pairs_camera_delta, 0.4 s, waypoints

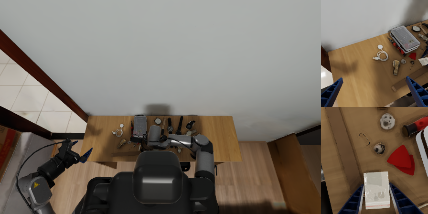R -128 298 1113, -35 44 82, 19 -83 53, 41. L -442 224 880, 34 -39 85, 92 34 -21, 101. Camera 1143, 0 -45 -89

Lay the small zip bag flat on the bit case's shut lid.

R: position x=+0 y=-1 z=+0 rotation rx=+0.2 ry=+0.0 rz=-0.2 grip=-9
